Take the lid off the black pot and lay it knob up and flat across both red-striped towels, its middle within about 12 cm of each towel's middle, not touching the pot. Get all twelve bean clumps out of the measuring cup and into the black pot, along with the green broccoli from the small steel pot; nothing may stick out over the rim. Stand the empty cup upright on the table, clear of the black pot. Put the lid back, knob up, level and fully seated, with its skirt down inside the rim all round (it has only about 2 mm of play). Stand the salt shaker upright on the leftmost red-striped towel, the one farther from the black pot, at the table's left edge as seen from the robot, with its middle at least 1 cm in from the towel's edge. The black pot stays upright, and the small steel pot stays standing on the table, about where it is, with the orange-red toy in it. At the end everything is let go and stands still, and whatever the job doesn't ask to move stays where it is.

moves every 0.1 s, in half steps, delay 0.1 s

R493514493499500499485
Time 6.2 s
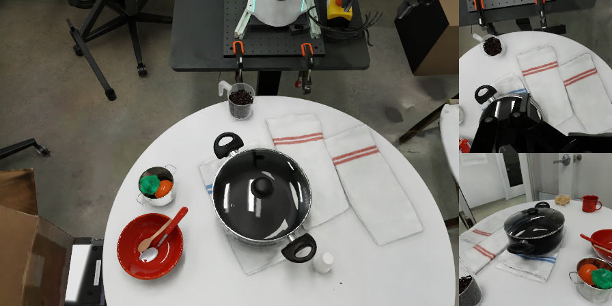C564 R554613372500597526599504488084e534534472

R486526486497498500485
R467564465494496500488
R446596449492494500500
R428626436489494500500
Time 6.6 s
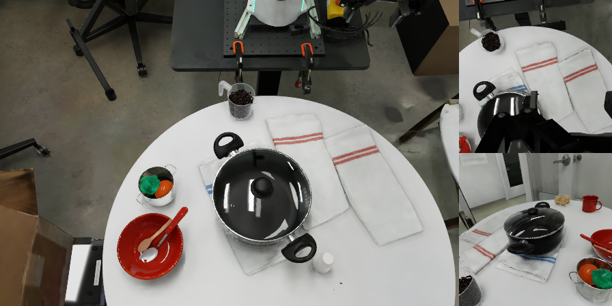C564 R552619367500597523599503488070e533535469

R419640430489492500500
R417644430489490500500
R418644429487490501500
R419642428486490500500
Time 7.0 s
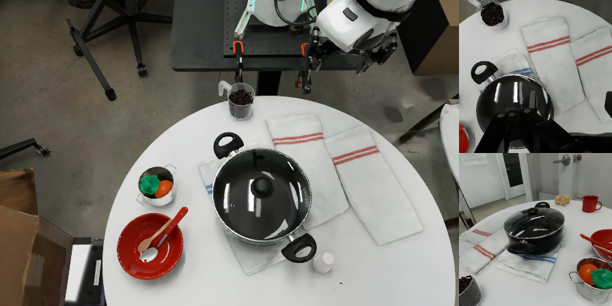C564 R541640356500599516600502491070e532536459

R421640426486490500500
R421640426486490500500
R421640426487490501500
R424636429489490500500
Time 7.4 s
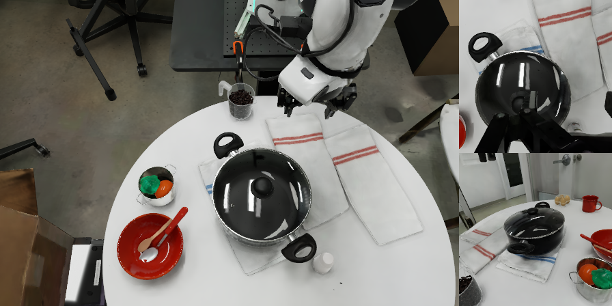C564 R531658346500600509600500494070e530538447

R426630432489490500500
R433614434490490501500
R441600435490492501500
R450582442493492501500
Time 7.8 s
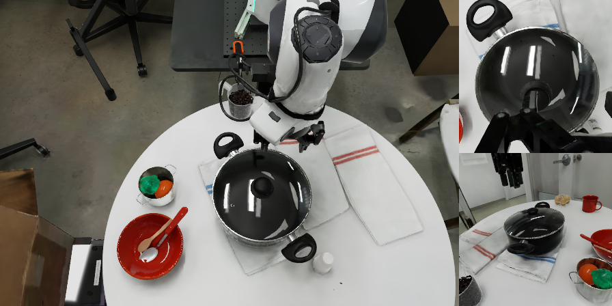C564 R521678337500600503600500497070e527545432

R457570450496494501500
R464552460496494501500
R470540465
R475526474
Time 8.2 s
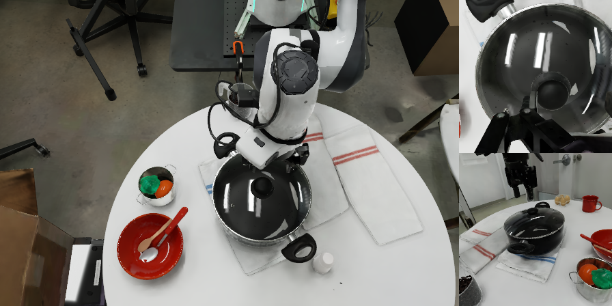C564 R516689330500600501600500499070e525551422

R479518481
R485508487
R487504493
R489500494
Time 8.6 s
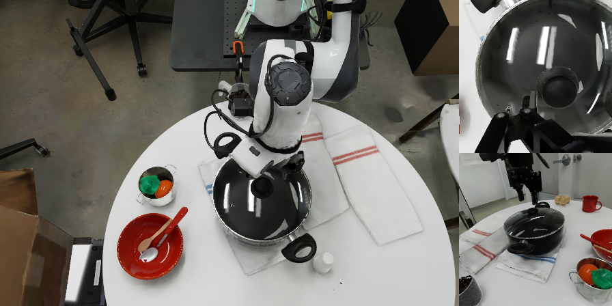C564 R514692328500600500600500499070e524553420

R489500497
R489500497
R490500498
R490500498
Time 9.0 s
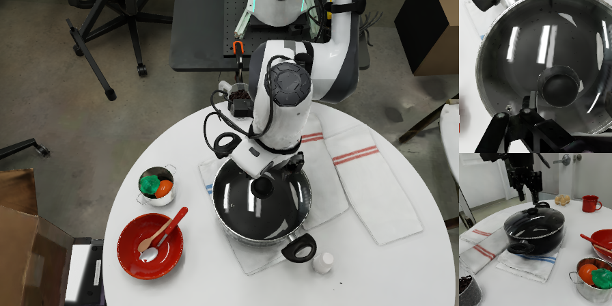C564 R514691328500600500600500500070e524553420

R493500498
hold
hold
hold
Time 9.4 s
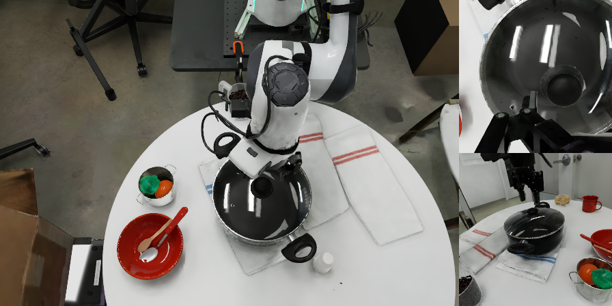C564 R513692328500600500600500501070e523554419

hold
R501510499
R502522496
R502542490
R502556487
R502556487
R502552487
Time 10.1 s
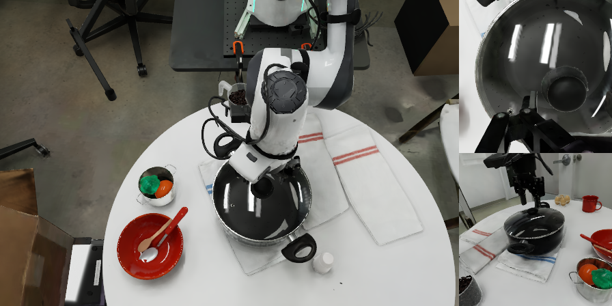C564 R513698327500600500600500501070e523557416

R502534490
R503520492
R502508493
R502500496
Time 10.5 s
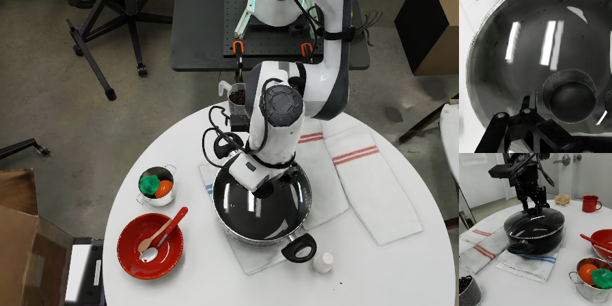C564 R513703326500600500600500501070e522560413

hold
hold
R501500501500502500460
R503500503500502500460
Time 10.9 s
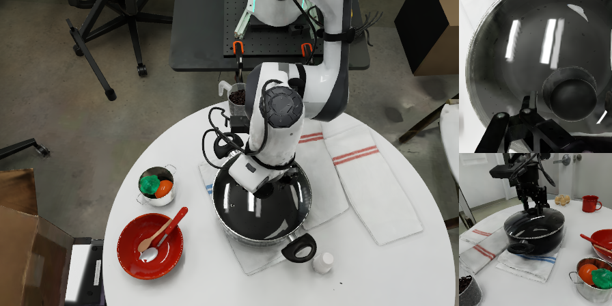C564 R513703325500600500600500501068e522560413

R503500503500502500460
R503500503500502500460
R503500503500502500460
R504500504503502500460
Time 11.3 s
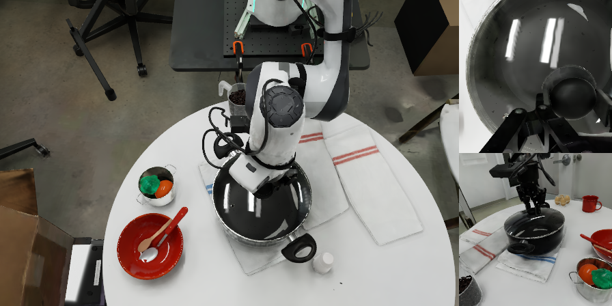C564 R513702325500600499600500501046e522560413

R504498504503502500460
R504498504503502500460
R504498504
R504498504
R504498504
R504498504
R504500504
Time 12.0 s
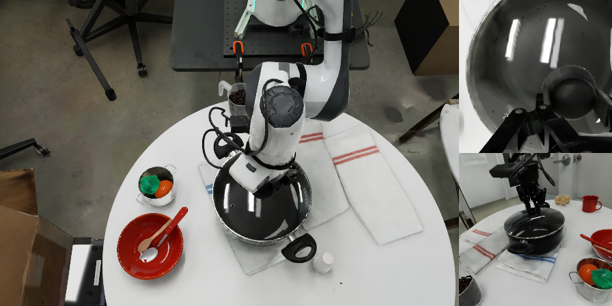C564 R513702325500600500600500501046e523560413

R501498504
R501500504
hold
hold
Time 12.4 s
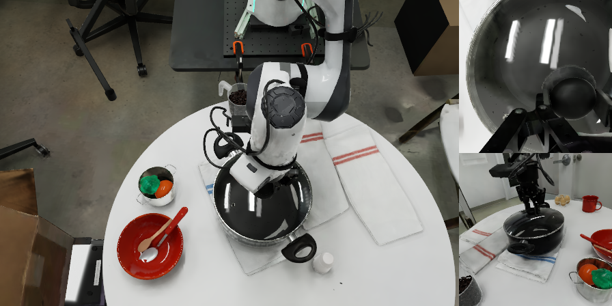C564 R513702325500600500600500500046e523560413

R500488503
R499478501
R500450500
R500422500
